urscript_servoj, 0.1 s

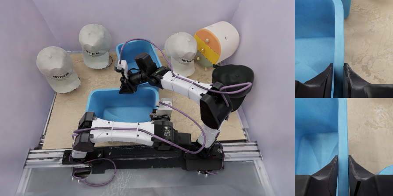R joints 44 99 79 -14 -42 -17, 268 95 220, -1 91 -42, 99 -4 -12, 15. L joints -93 115 108 -86 -66 -90, 122 -77 222, 91 -3 -42, -6 -100 -6, 15. Camera -171 -28 893, 50 -1 -87, -4 -100 -1
servoj([0.7632, 1.7272, 1.3853, -0.2438, -0.7278, -0.3029]) # right
rq_move(212) # right
servoj([-1.6242, 2.0126, 1.8863, -1.4971, -1.1531, -1.5632]) # left
rq_move(213) # left

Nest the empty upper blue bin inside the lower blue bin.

servoj([0.7633, 1.7206, 1.3883, -0.2399, -0.7196, -0.3164]) # right
rq_move(255) # right
servoj([-1.6255, 1.9984, 1.8733, -1.4850, -1.1466, -1.5608]) # left
rq_move(254) # left
